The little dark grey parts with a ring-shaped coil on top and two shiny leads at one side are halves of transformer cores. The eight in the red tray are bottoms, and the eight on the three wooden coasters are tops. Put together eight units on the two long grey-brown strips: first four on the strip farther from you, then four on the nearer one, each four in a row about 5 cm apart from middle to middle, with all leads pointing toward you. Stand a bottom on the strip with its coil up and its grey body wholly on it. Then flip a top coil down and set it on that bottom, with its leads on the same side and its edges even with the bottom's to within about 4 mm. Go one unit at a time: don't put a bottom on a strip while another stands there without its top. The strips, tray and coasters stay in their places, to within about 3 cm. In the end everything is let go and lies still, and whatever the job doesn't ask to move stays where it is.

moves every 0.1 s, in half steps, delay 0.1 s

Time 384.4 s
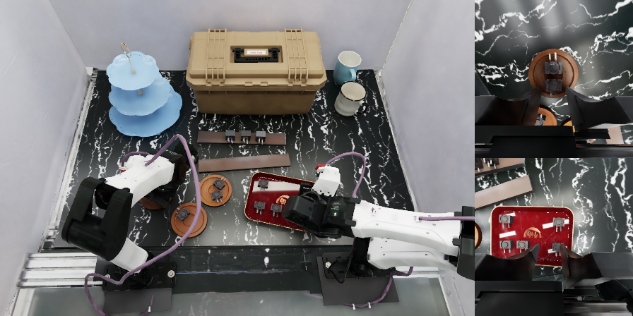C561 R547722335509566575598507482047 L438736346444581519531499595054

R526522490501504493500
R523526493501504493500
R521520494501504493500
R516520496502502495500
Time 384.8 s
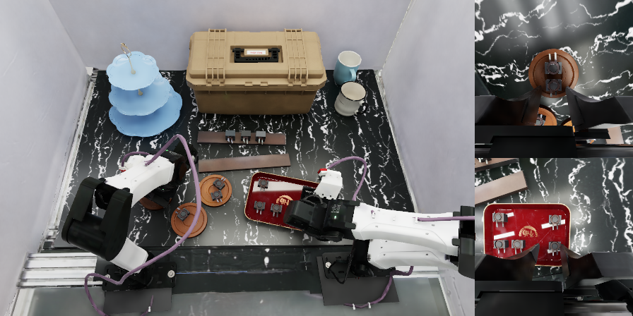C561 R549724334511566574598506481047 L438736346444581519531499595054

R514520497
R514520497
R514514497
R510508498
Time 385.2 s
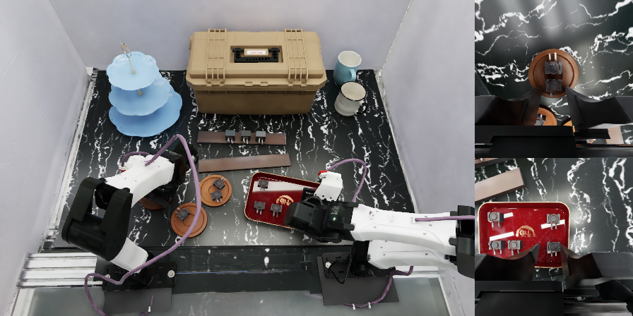C561 R549726334511566574598506480047 L438736346444581519531499595054

R512508497
R514508497501502493500
R514508497501502493500
R514508497500502494500
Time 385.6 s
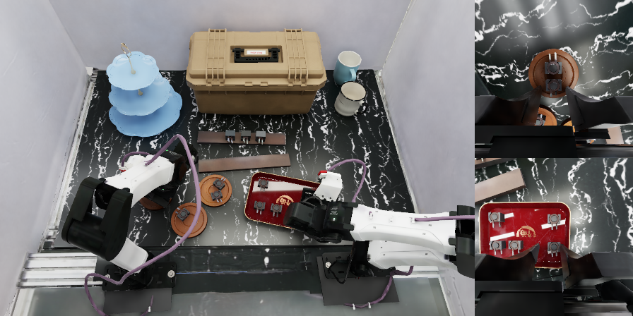C561 R549726334511565575598506480047 L438736346444581519531499595054

R510504498
R507502497
R506500498
R506500498
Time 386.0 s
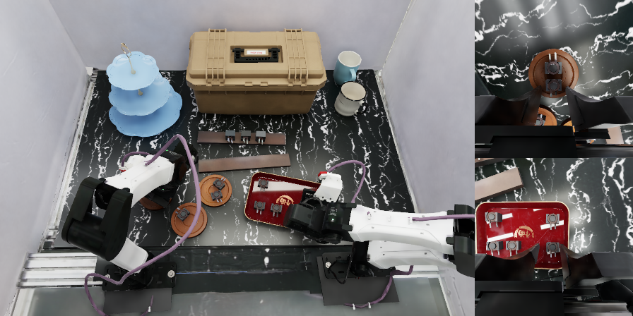C561 R550727334512565575598505480047 L438736346444581519531499595054

R504500499
hold
hold
hold
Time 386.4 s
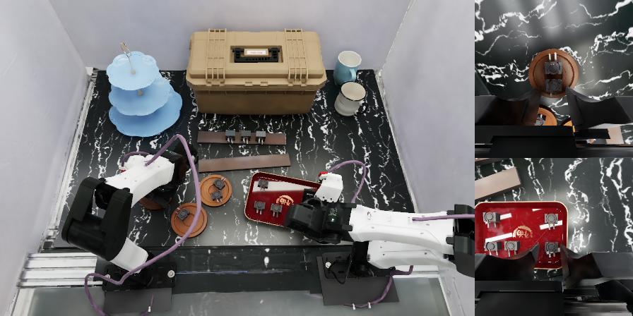C561 R551727334513565575598504479047 L438736346444581519531499595054

hold
hold
L502500499500500500465
L502500499500500500465
L500500500500500500474
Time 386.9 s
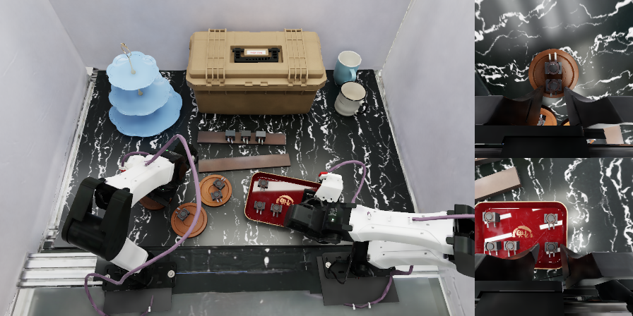C561 R551727334513565575598504479047 L438736346444581519531499595030

L500500500500498500491
L500500500500500500491
L500500500500500500490
R499508496498502501500
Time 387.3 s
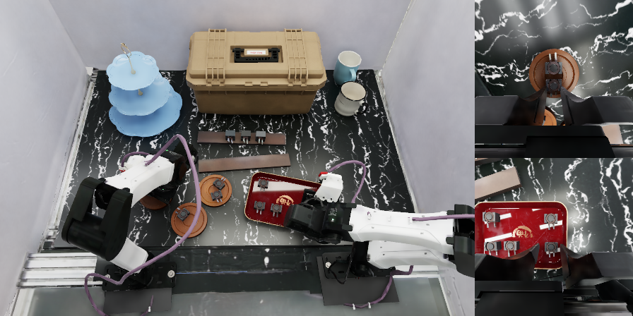C561 R551727334513565575598504479047 L438736346444581519531499595030

R498516494496504500500
R497522493495504498500
R496526491493506499500
R494524491494504502500
R493524492493506505500
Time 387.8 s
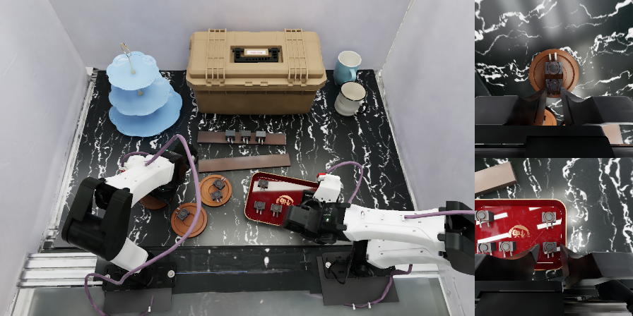C561 R551730334517566573597500477047 L438736346444581519531499595030

R492524490493506505500
R492522490493504505500
R491522489491504506500
R491520489492504507500
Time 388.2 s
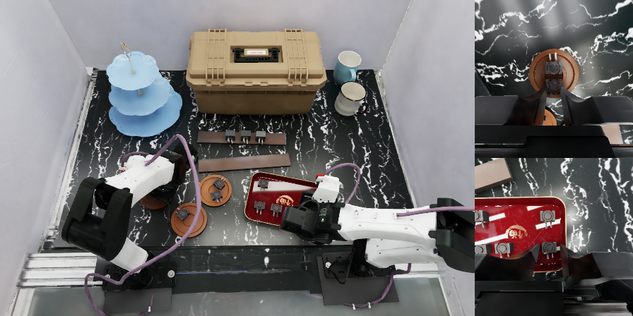C561 R551731334519566573597499475047 L438736346444581519531499595030

R491518489491502506500
R493518488491502506500
R494516490493500505500
R494514490493500505500
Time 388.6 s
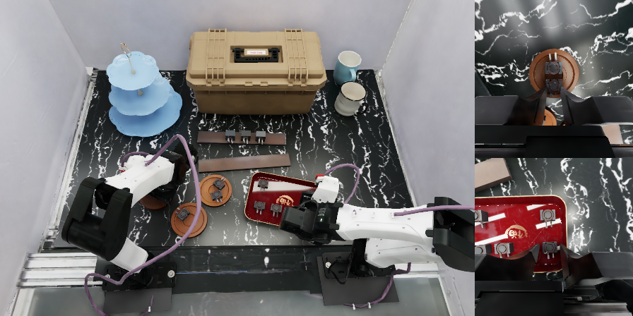C561 R551732334519567572597500475047 L438736346444581519531499595030

R494514490493500505500
R494512490493500505500
R494512491495500504500
R495508493
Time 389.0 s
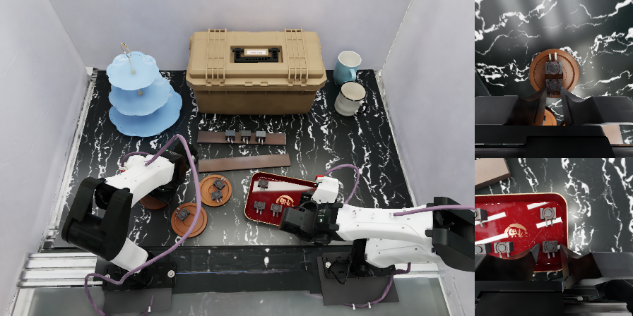C561 R550733333518568571597501475047 L438736346444581519531499595030

R497504497
hold
hold
hold
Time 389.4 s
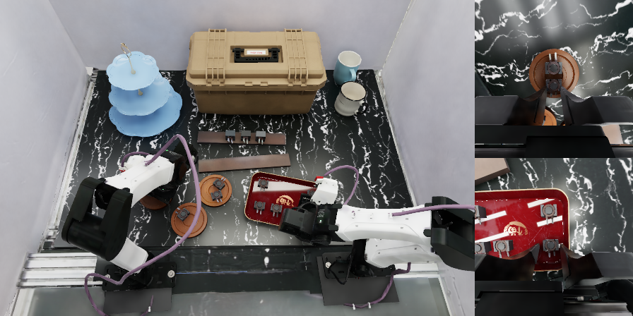C561 R550734332517569570597501475047 L438736346444581519531499595030

hold
R503498501500500500473
R503498501500500500473
R503498501500500500480
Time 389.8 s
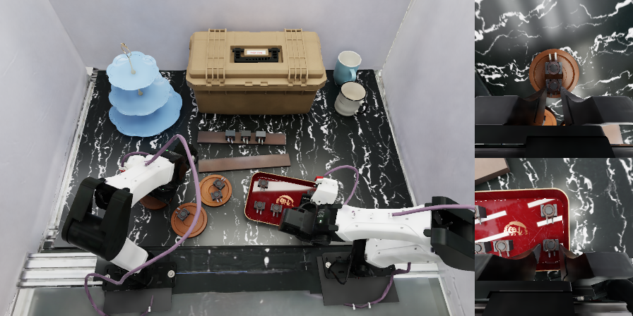C561 R550734332517569570597501475031 L438736346444581519531499595030

R501498502500500500490
R501498502500500500490
R503498501500500500490
R501484504504498500490
R503470507507494501490
R504460509509492501490
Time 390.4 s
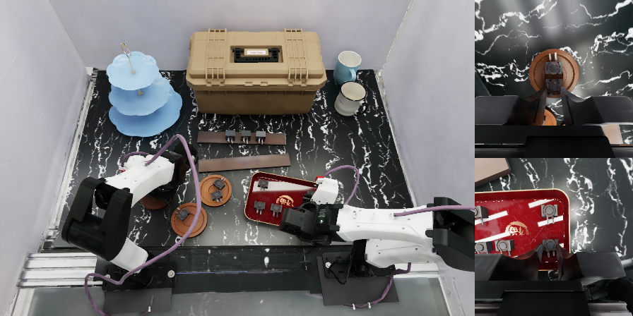C561 R549733332515569571597504475031 L438736346444581519531499595031

R506454510510490498490
R508456510509492494490
R507456508507494491490
R499454524507496491490
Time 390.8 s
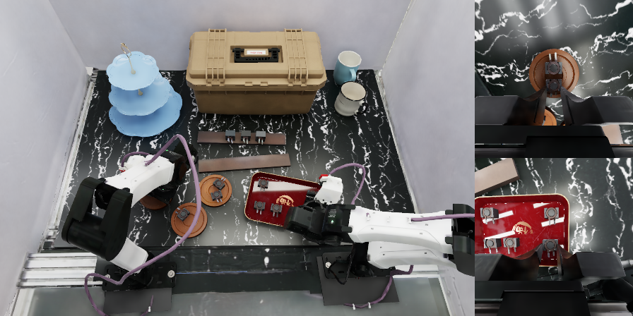C561 R550728332511568572597507479031 L438736346444581519531499595031

R493452537508496493490
R484456562508494493490
R474458581507492495490
R466464581506488498490
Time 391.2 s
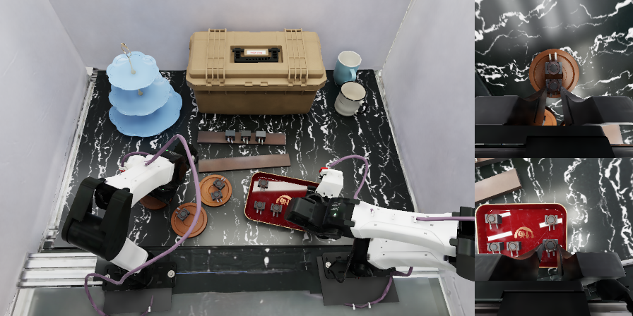C561 R551724338515567573597503477031 L438736346444581519531499595031

R453466586504486500490
R445470589504482500490
R440468597503482503490
R445470583504484505490
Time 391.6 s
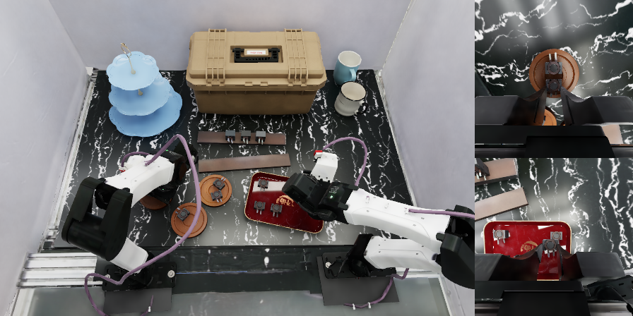C561 R548722349515568572598500479031 L438736346444581519531499595031

R444470585507484506490
R443470588507484506490
R441470601507486506490
R450470589507488508490
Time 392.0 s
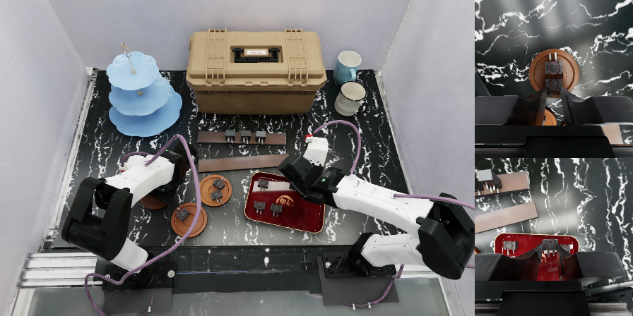C561 R544721360513568572599499483031 L438736346444581519531499595031

R448470590507488508490
R449470592507486508490
R443472605507488508490
R451474588507488508490
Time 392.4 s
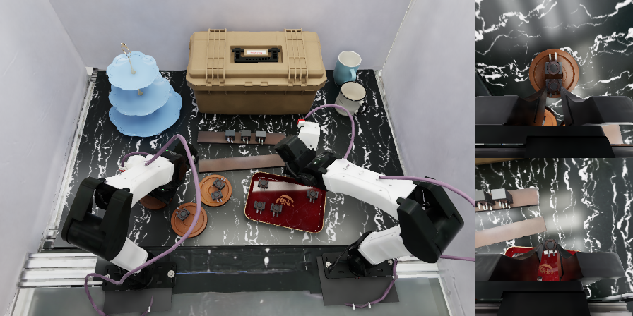C561 R539720371511569572599499486031 L438736346444581519531499595031

R451474588507488508490
R450474591509488505490
R446472608509488505490
R455476591509490505490
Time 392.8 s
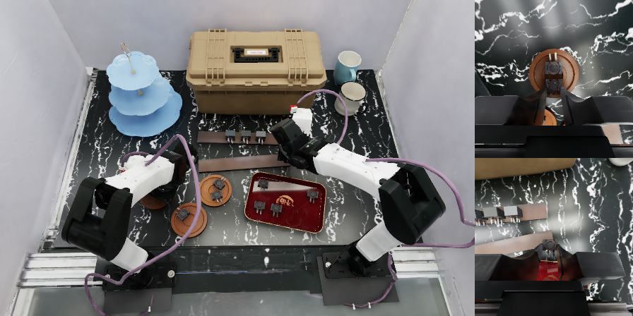C561 R535719382509569572599499489031 L438736346444581519531499595031

R456478589507490506490
R457478591507488506490
R456478589507488508490
R462496578507490506490
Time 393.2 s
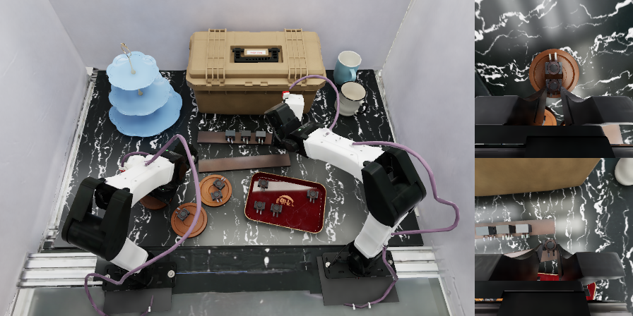C561 R531718394506569572600500491031 L438736346444581519531499595031

R467508563506490504490
R470518549509492505490
R473524541509492507490
R479520532511494506490
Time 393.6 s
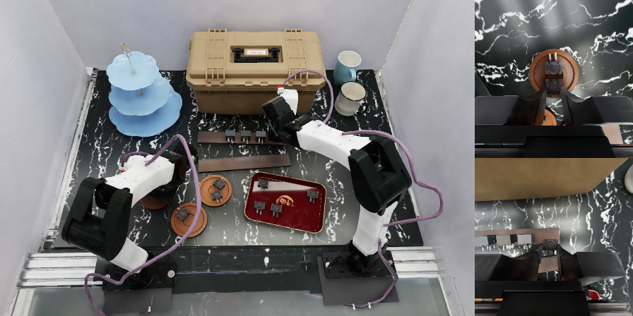C561 R529723399505570571600499494031 L438736346444581519531499595031

R483522526509496507490
R484526519506496504490
R485526517504498505490
R487518516504498505490
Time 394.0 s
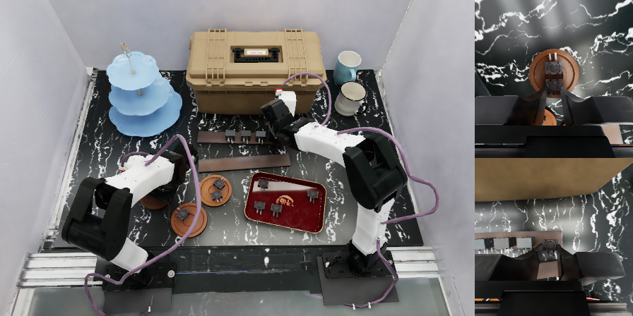C561 R528727400504569572600500494031 L438736346444581519531499595031

R486516514504498505490
R486516514504498505490
R488516513504498505490
R487518512
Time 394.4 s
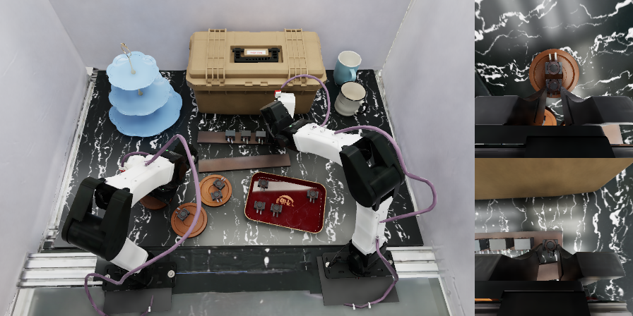C561 R528729400505570572600499494031 L438736346444581519531499595031

R487518512502498506490
R486514514502498506490
R486508514502498506490
R486504514505498507490
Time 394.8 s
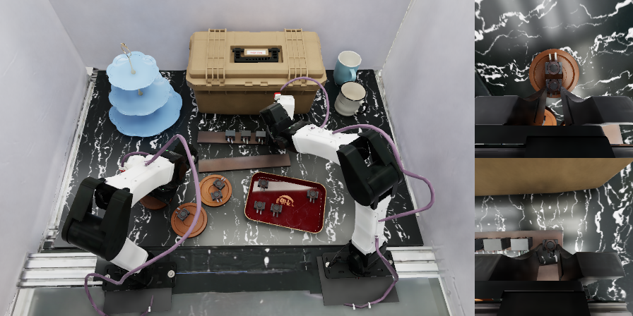C561 R528732399505571570600499494031 L438736346444581519531499595031

R487500516505500507490
R487498516505500507490
R489498515505500507490
R488498513504500505490
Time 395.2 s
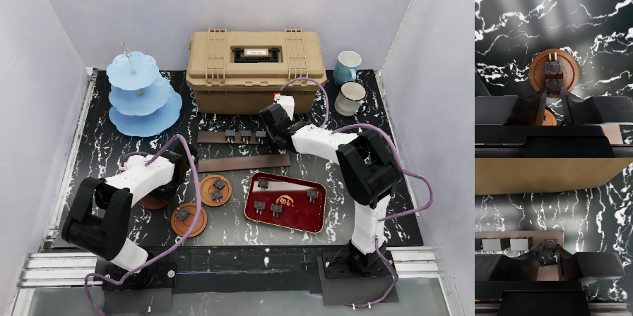C561 R528732400504571571600500495031 L438736346444581519531499595031

R490496513504500505490
R493496509
R494496507
R495496504
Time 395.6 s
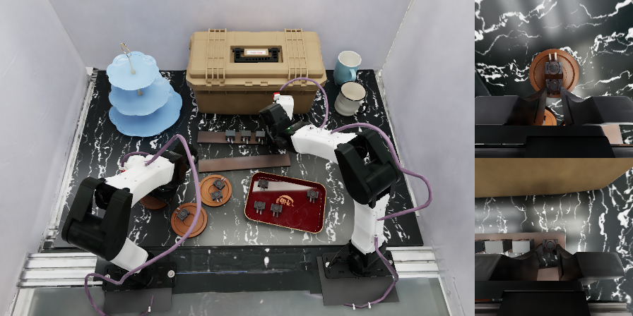C561 R527732401503570572600501495031 L438736346444581519531499595031

R497496503
R499496503
R499496503
R500496500
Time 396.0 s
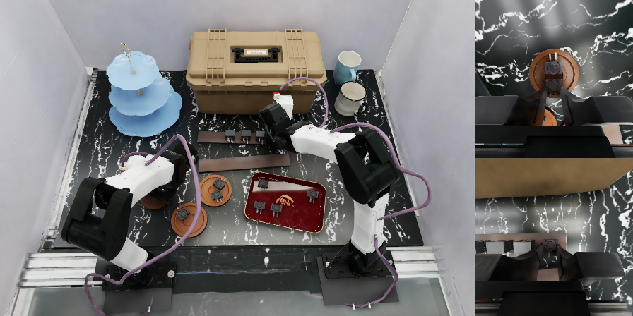C561 R527732401503570572600501495031 L438736346444581519531499595031

R500496500
hold
hold
R502498499500500500517
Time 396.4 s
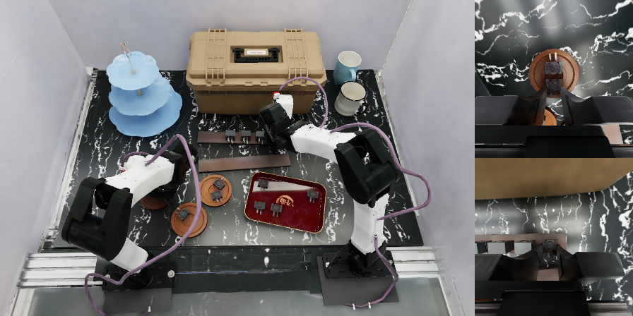C561 R527732401502569572600502495031 L438736346444581519531499595031

R502498499500500500517
R502498499500500500515
hold
hold
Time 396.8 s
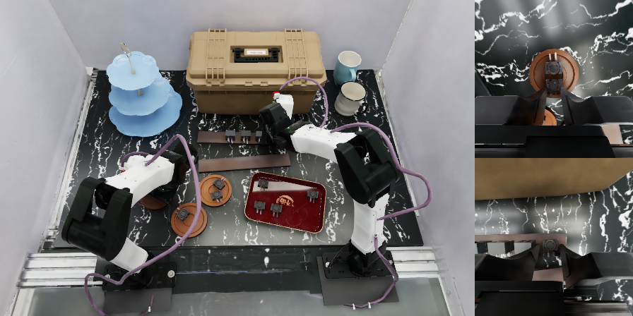C561 R527732401502569572600502495047 L438736346444581519531499595031

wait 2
L501486502502502499490
L501472502506506498490
L501460502506508498490
L501452502507508495490
R500478500504498499500 L501458502503506497490
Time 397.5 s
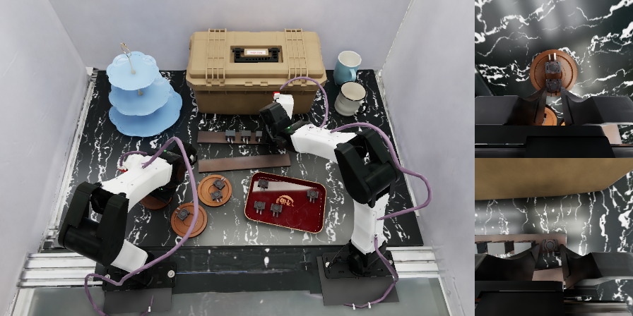C561 R527732401503569572600502495047 L438733346445581523534496594031

R501456502506498500500 L503462503
R501438502506498500500 L513464510506504493490
R501422504509498501500 L521464515512504487490
R500422504506498500500 L535464523521508472490
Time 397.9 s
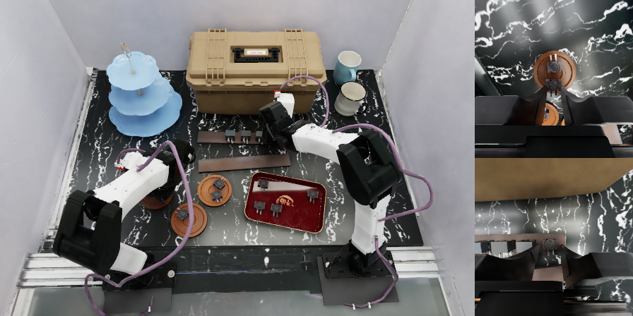C561 R526727402502568573600503495047 L438729345446581524535495593031

R503434501 L548464528527512461490
R502452495498498501500 L565466534531514453490
R502464488494498507500 L576472539532516451490
R498468484489496522512 L582476543531516449490
